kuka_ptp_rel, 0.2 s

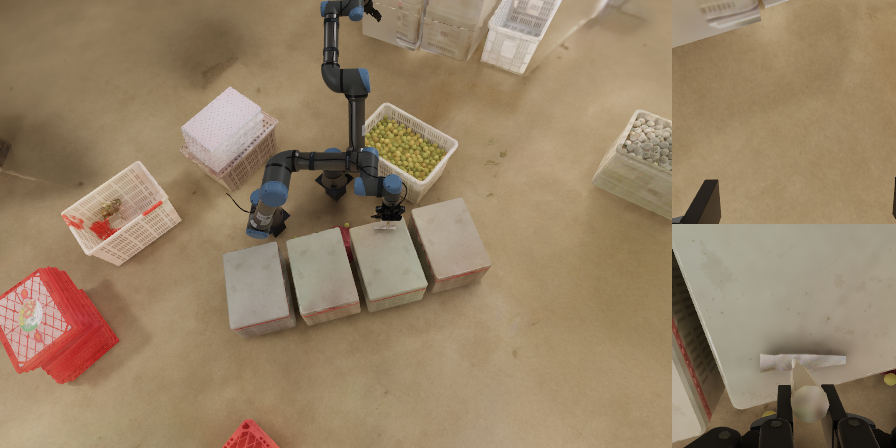R joints -52 -113 -64 -93 91 85, 509 223 474, -1 1 -100, -57 -82 0, 17. L joints 41 -126 -34 -87 70 41, -530 865 610, -9 49 -87, 99 15 -1, 87. Camera 1175 -363 2165, -41 19 -89, 54 84 -7

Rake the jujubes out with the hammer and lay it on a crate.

R: PTP_REL {A1 -1.53, A2 -0.61, A3 0.51, A4 0.10, A5 1.41, A6 -1.56}
R: GRIP(0.2)
L: GRIP(87.5)
